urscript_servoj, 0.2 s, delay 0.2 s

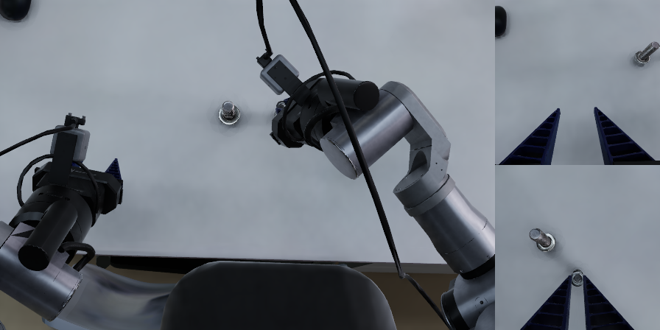R joints -33 -27 31 -98 -38 71 -97, 429 -55 73, 36 41 -84, 75 -66 0, 18. L joints 13 41 -15 -140 13 66 61, 324 226 119, 65 -12 -75, -18 -98 0, 48. Camera 132 -5 1137, 18 0 -98, 3 -100 0
servoj([-0.5821, -0.4718, 0.5329, -1.7072, -0.6676, 1.2467, -1.6848]) # right
rq_move(211) # right
servoj([0.2207, 0.7218, -0.2665, -2.4504, 0.2205, 1.1525, 1.0610]) # left
rq_move(136) # left

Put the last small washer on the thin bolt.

servoj([-0.5792, -0.4682, 0.5366, -1.6936, -0.6650, 1.2343, -1.6915]) # right
rq_move(229) # right
rq_move(135) # left
